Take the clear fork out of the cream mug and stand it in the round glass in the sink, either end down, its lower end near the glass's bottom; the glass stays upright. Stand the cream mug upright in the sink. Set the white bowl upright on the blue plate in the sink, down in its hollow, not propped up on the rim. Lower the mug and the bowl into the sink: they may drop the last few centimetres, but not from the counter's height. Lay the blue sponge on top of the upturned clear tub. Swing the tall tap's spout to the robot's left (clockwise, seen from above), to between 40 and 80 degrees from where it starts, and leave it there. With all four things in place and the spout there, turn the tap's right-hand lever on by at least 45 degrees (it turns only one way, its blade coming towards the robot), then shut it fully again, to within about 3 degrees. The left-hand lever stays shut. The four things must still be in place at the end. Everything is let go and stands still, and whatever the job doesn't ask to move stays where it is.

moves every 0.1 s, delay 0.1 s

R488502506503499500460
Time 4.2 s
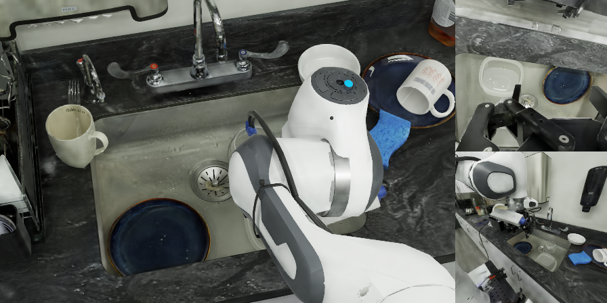C553 R524734396484599506409488460088e551646277

R476504512505498500460
R463507517507497500460
R455509520508496500460
R452510522508497500470
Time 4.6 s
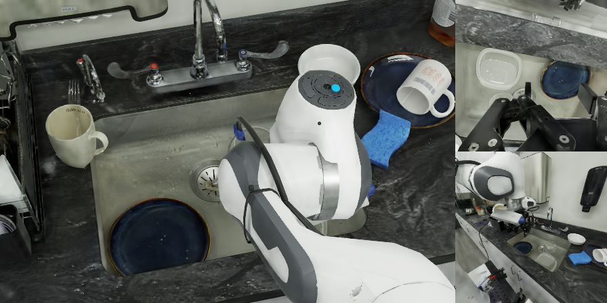C553 R516735400484598512411491456054e551645278

R452511523509497500480
R453511523509497500490
R453511523508497500500
R453511523508497500500
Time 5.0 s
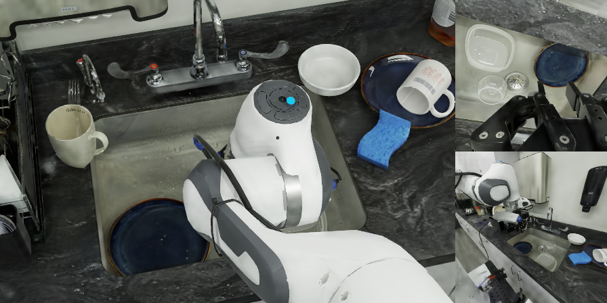C553 R505737405484597520412495452034e551642284

R452511523508497501500
R451510524508497501500
R451510524507496502500
R450509525507496502500
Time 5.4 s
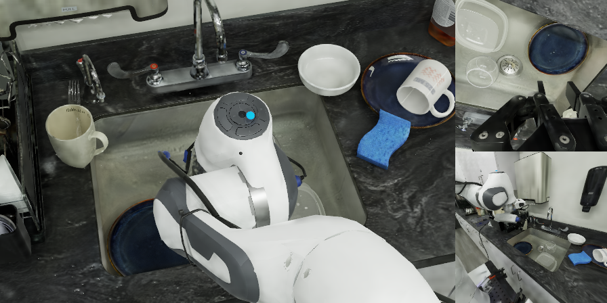C553 R490740411483594530415501447034e547638293

R450509527507496503500
R449509528506496503500
R449510527506496503500
R448510528506495503500
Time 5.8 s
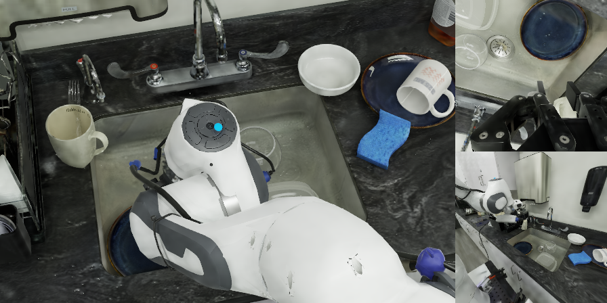C553 R477743417479591536418504443034e542635303

R448510528506495504500
R448510528506495504500
R448510528506495504500
R448510528506494504500
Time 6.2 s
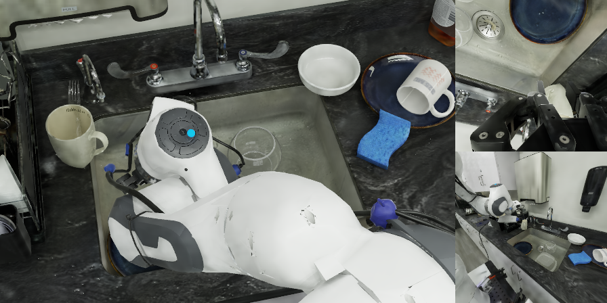C553 R464745423473587541421505438034e535634314

R447510528506494504500
R448510529506494505500
R448511529506493505500
R449511530506493506500
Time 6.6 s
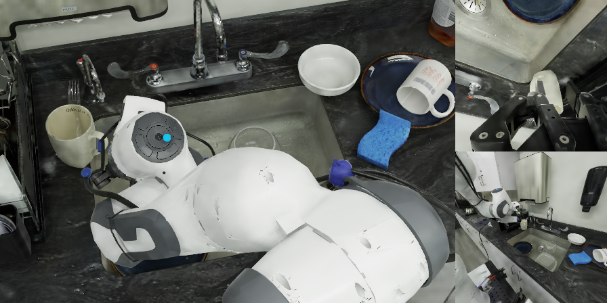C553 R450747429467583544426506433034e528635326

R450510530506493506500
R461508524505495504500
R464507522504494503500
R468506520504494503500
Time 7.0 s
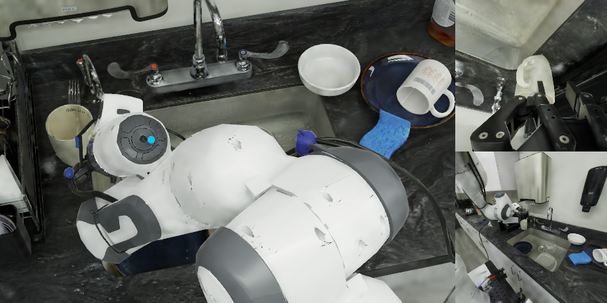C553 R440750433461580546429505430034e522637335

R470504519504495504500
R474503517504495503500
R479503517504496502500
R482502515504496502500
